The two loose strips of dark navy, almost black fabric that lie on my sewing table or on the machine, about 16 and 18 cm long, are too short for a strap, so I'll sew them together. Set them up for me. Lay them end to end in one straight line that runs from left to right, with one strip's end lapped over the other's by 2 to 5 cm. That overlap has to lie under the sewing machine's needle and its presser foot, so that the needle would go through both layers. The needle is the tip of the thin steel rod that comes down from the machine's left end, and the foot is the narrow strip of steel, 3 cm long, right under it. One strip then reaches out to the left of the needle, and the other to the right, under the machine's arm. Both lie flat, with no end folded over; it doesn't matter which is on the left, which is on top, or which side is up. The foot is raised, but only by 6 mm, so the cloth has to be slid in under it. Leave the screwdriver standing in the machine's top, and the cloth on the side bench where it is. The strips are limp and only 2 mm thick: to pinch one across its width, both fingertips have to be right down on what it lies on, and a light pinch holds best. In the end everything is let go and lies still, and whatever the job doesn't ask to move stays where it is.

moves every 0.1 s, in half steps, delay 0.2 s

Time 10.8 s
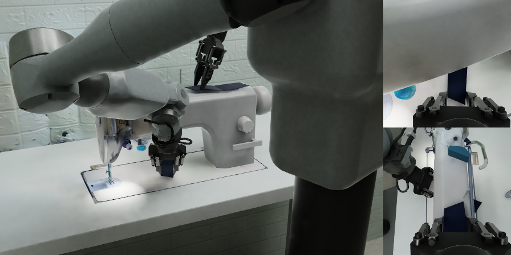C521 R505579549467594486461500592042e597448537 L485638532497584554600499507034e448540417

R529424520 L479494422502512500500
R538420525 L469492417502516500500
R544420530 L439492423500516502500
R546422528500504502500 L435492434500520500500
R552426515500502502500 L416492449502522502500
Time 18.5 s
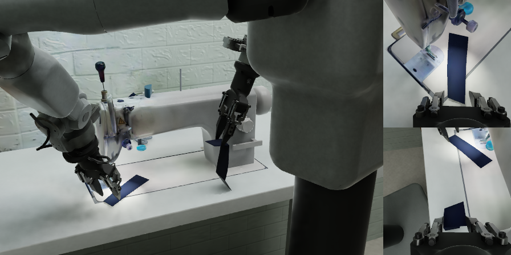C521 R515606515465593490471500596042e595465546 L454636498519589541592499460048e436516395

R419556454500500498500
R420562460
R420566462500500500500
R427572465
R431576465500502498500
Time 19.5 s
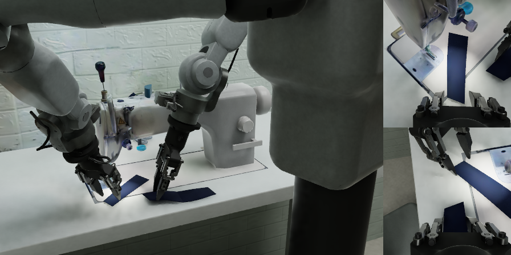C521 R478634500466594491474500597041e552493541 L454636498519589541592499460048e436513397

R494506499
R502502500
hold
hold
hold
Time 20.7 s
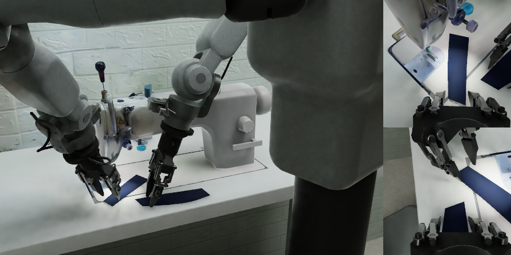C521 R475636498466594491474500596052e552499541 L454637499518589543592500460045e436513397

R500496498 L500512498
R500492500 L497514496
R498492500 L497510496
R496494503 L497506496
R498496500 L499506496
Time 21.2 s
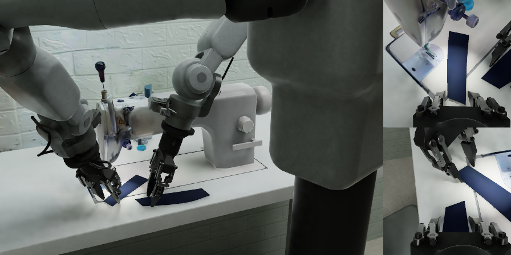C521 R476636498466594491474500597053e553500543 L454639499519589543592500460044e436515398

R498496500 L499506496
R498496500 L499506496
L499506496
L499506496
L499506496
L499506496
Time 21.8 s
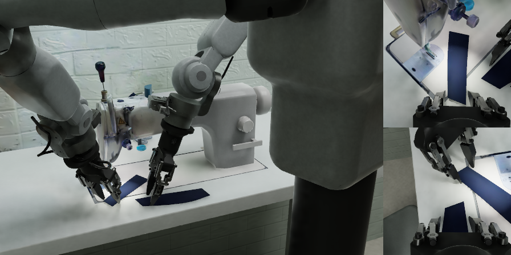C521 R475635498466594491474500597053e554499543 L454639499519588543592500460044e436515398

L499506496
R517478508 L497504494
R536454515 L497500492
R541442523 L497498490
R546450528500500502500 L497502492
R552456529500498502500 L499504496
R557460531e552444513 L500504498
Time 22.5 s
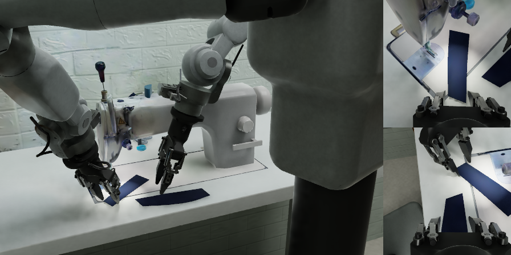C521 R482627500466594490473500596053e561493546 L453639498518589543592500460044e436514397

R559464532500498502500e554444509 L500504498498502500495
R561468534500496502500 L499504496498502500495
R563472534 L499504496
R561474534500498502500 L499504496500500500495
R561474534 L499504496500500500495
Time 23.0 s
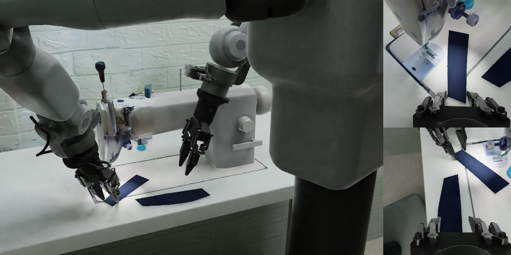C521 R497619507465593489470500595053e576482550 L454639498519589542591500459040e436514397

R563476534500498500500 L499504494498500500495
R561474532e572464496 L499504496498500500495
R563476534500500502500 L499504496498500500495
R561476534500498502500 L499504496498500500495
R563476532 L499504496498500500495
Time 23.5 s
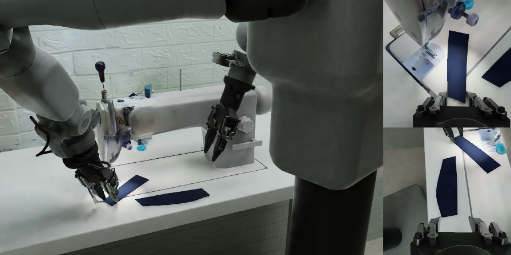C521 R513613514465593488466499594053e594475551 L454639498519589542591500459034e436514397

R561474534498500502500 L499504496500500500495
R557476531 L499502496500500500507
R535484523e546482486 L499504496
R526486517e532484486 L499504496
R530488514 L499502496e499492506
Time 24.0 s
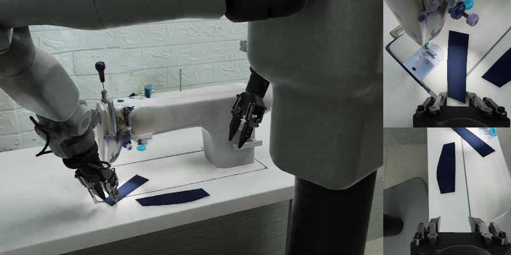C521 R528608521464592486465500594053e614469548 L454639498519589543591500459034e436514397

R528488514 L499502496e499492506
R522490513500500500500 L499504496
R518492512 L499502496
R513492508 L499502496
R511494505 L499502496
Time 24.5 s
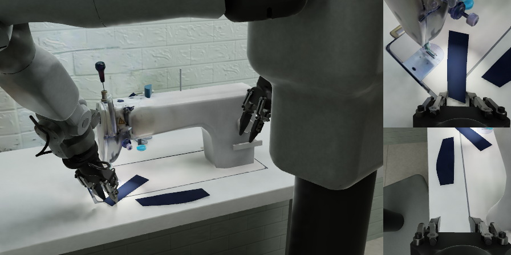C521 R534606524465593487464500593053e621467545 L454639498519588543591500459034e436514398

R509494505 L499502496
R509496505 L499502496
R509496505500498502500 L499502496
R509496505e527508494 L499502496
R506496503e526512497 L499502496
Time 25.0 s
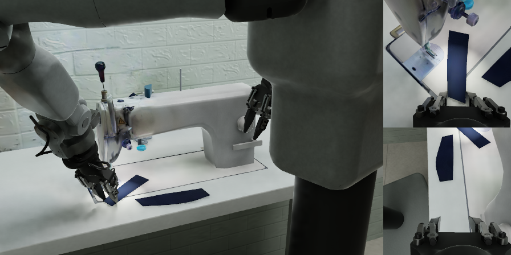C521 R537605525464592487464500593053e625466543 L454639498519588543591500459034e436513398

L499502496
L499502496
L499502496
L499502496
L499502496
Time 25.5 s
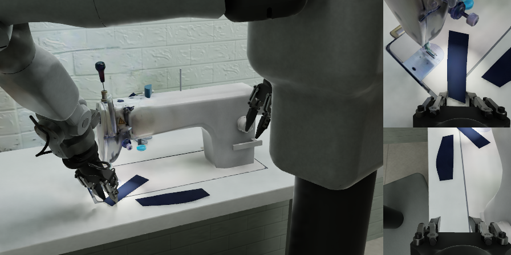C521 R538604526464592486464499593053e628467542 L454639498519588543591500459034e436513398

L499502496
L499502496
L499502496
L499494496
L499484496
L479484511500508500500
L460488530502520500500
L445492538502522502500
L446494534500520502500
L456494532502520502500
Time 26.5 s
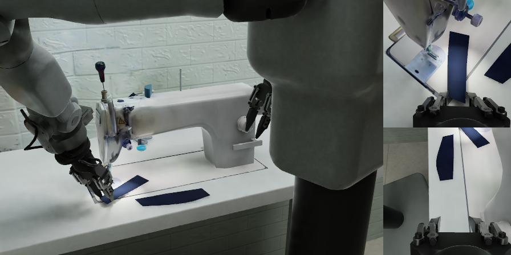C521 R538604526464592486464500593053e628467542 L450638500524589539587499450034e436512402

L462494533502522502500
L470496530500522502500
L474498530502522502500
L477498527502522500500e513520539
L477498525500520500500
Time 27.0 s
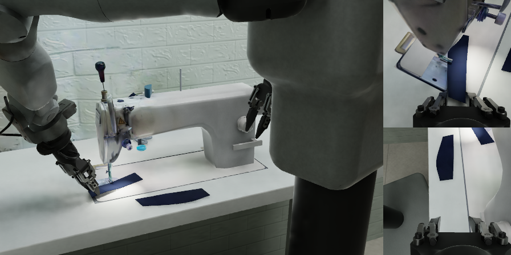C521 R538604526464592486464500593053e628467542 L443637507531589534574499433034e439513414

L482496533502520502500
L484496534502522502500
L490496534502522500500
L490498534502520502500
L501498540502520502500
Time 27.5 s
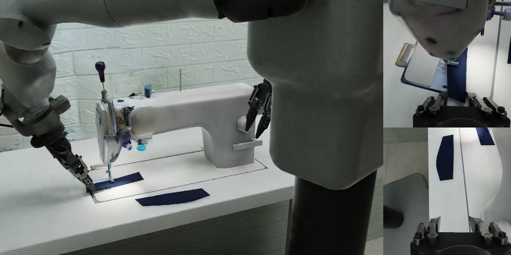C521 R538604526464592486464500593053e628467542 L440638512538589526558499419034e443518426

L512498543502518500500
L511498535502512500500
L509498523
L514498516500502500500
L518498514
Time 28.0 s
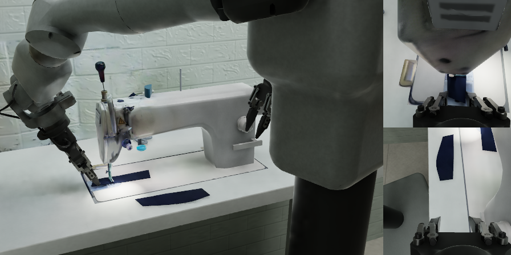C521 R538604526464592486464500593053e628467542 L442638520541589521546500411034e451524438

L518498512e499506496
L513498508e497506492
L522496511
L515496508
L513496508
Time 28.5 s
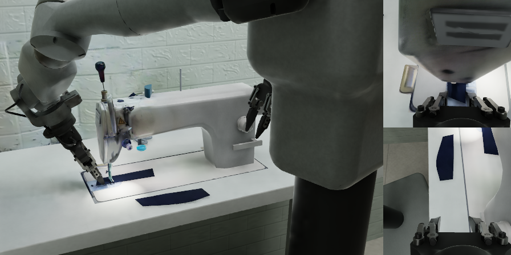C521 R538604526464592486464500593053e628467542 L445639522540589520545499411034e452525439

L513494510
L511494509
L507494507
L501494506
L501494506
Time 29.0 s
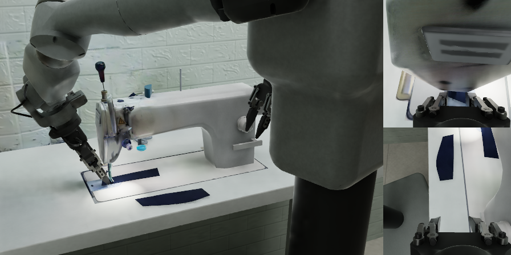C521 R538604526464592486464500593053e628467542 L448639523541589520545499411034e451525439

L501494506
L501494506
L501494504
L501496504
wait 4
L500500500500500500514
L500500500500500500509
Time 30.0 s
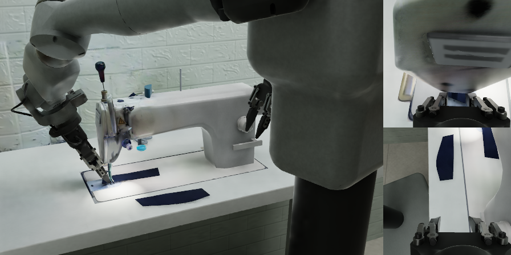C521 R538604526464592486464500593053e628467542 L448638524541589520545500411034e451525439

L500500500500500500505
hold
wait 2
L487488492
L472476484
L478480473
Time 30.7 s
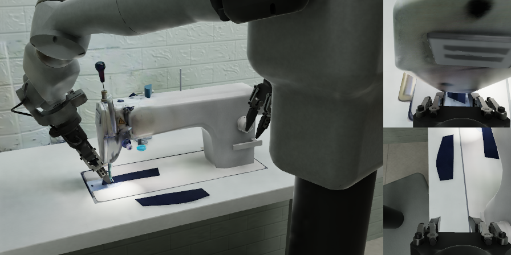C521 R538604526464592486464500593053e628467542 L448638523541589520545499411043e451524438

L497492466500498502500
L516500441497496504510
L524498422497496504510
L532494405494496503516e456466401
L538496396495496505511e463472394
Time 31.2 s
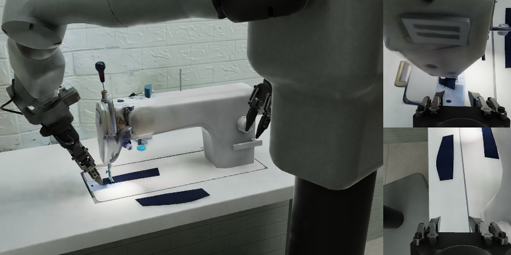C521 R538604526464592486464500593053e628467542 L444635514538590521548501412048e444518428

L556496408497500504512
L567498416495506507508
L584502438493514509505
L593502457491520511500
L604500490495514507500
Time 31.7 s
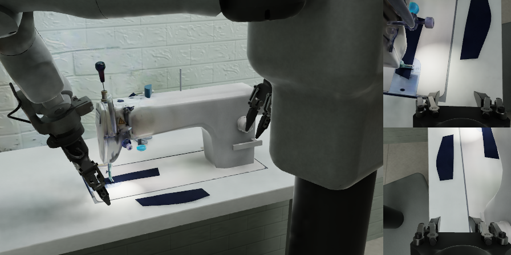C521 R538604526464592486464500593053e628467542 L454635491530594517549500413067e437510408

L605500512497504504500e505520520
L605500530e509532535
L611498544498500502500
L605496548
L605496548498500502500
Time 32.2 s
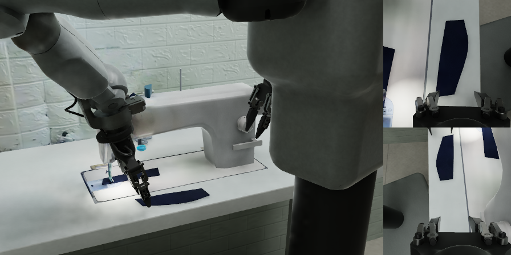C521 R538604526464592486464500593053e628467542 L478635493524596512543500410067e438512413

L590500540497500504500
L579500534
L554500523
L534502516498498502500
L513502508e509488525
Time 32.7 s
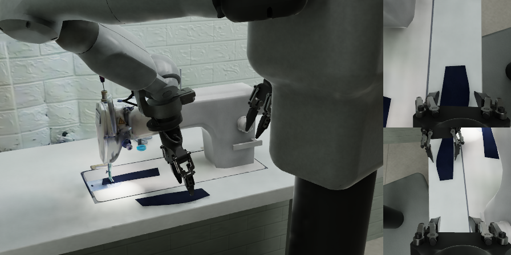C521 R538604526464592486464500593053e628467542 L501634504522597510543500410067e444516429

L506502501e504484516
L492502499
L496502499
hold
hold
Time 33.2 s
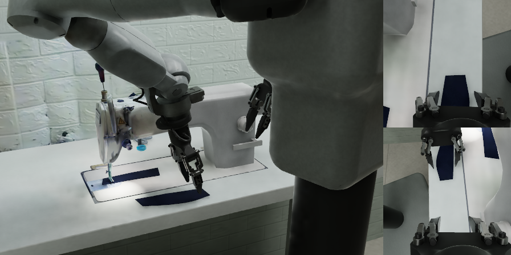C521 R538604526464592486464500593053e628467542 L504635505521597510544500410067e446516434

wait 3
L502508502500500500495
L503516504500500500495
L504518501500500498495
L504514499e509488519
L502514498e509482521
L496512499
L496512499
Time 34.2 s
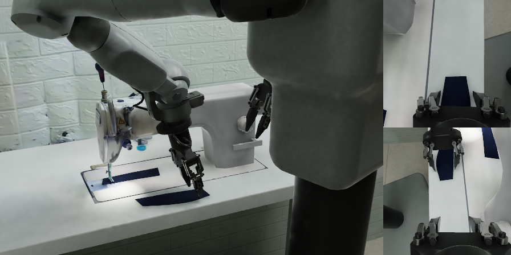C521 R538604526464592486464500593053e628467542 L505638506522597510544499410062e447515435

L502512500
L504510497e506496511
L504506497e506492511
hold
hold
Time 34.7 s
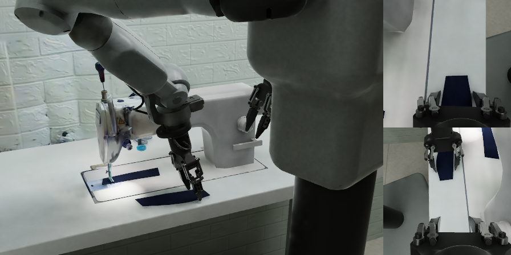C521 R538604526464592486464500593053e628467542 L505640506521597510544499410062e448514438

hold
L500502498498502500495
L500502498498502500495
L500502498500500500495
L499502496500500500495
L501502496500500500495
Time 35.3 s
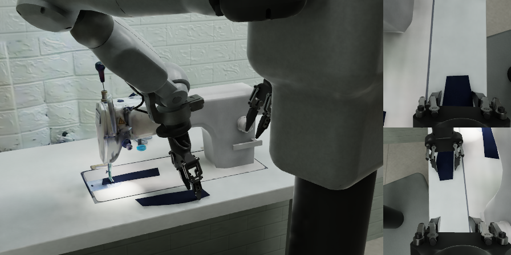C521 R538604525464592486464500593053e628467542 L504640506521597510544499410058e448513439

L502502498500500500495
L500502498500500500495
L500502498498500500495
L500502498498500500495
L500502498500500500495
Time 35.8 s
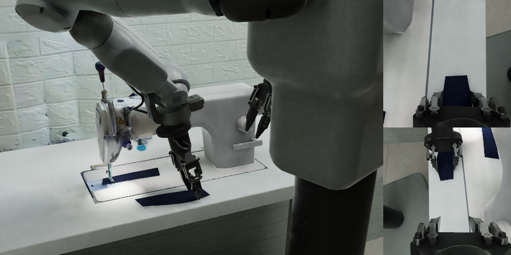C521 R538604525464592486464500593053e628467542 L504640506521597510544499410052e448513438

L500502498500500500495
L500502498500500500507
hold
hold
hold
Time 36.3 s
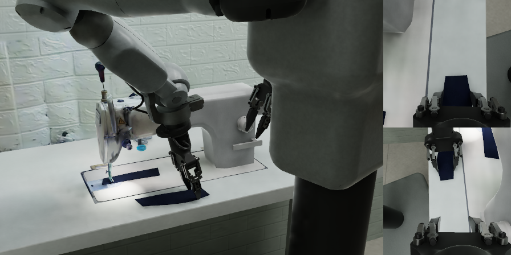C521 R538604525464592486464500593053e628467542 L504640506521597510544499410051e448513438

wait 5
L500494498
L500486498
L496474499
L492466501e496460501
L484450498e491446493
L475440495
L473438492504500497500
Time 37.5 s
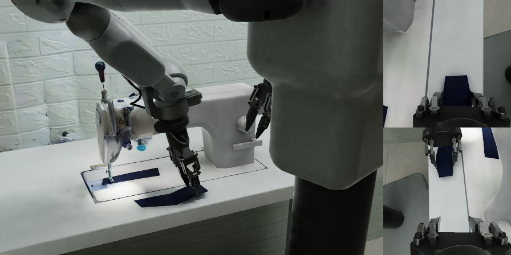C521 R538604525464592486464500593053e628467542 L503635505521597509544499410051e447509437

L472440490503500496500
L479454493e491450479
L486466500504502497500e499454494
L494482499
L496492501
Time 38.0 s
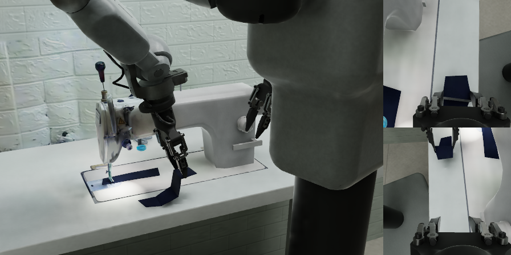C521 R538604526464592486464500593053e628467542 L496623502524597510544499410051e444497431

L502496502
L503494504
L501494504
L501494504
L501496504
L502498502
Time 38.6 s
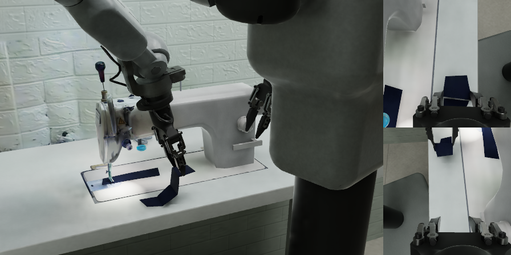C521 R538604526464592486464500593053e628467542 L495621502524597511544499410051e443494430

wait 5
L492488497
L481478492500500498500
L464460485501498496500
L453450478501498496500
L437442470501498496500e487450437
L427440465503498496500e488452427
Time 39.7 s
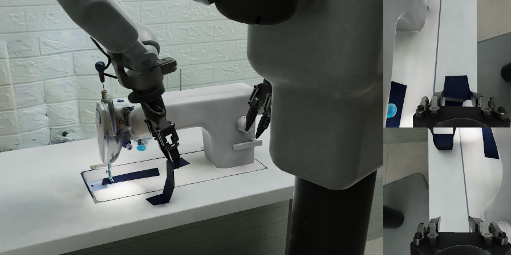C521 R538604525464592486464500593053e628467542 L491615500526596512544499410051e442490424

L414448461503494496500
L414456459501492496500
L410466458501490496500
L402472461503488496500e491508416
L398482459502486498500e492516422
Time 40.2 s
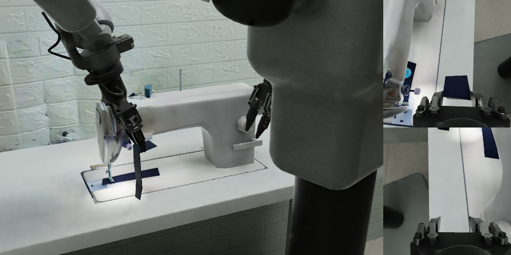C521 R538604525464592486464500593053e628467542 L472601491531594516547499412051e439481405

L400486465502484498500
L401490467500484500500
L392496466498482502500
L391500468498482502500e499522464
L389502471498482502500e498526470
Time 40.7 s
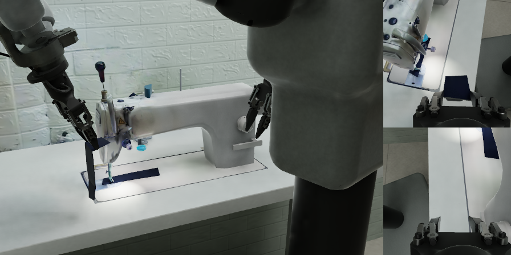C521 R538604525464592486464500593053e628467542 L448596482531593521558499418051e438483389

L392504476500480500500
L392506478498480502500
L390506478497480504500
L390506480496480503500
L392512494494482503500e492528533
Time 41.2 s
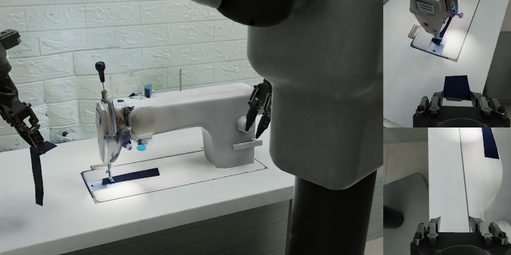C521 R538604525464592486464500593053e628467542 L420596476526593525570500429051e437488385

L392518507493482505500e493536551
L427530542495492505500
L454542565495500505500
L510550571495510505500
L543550563497514504500
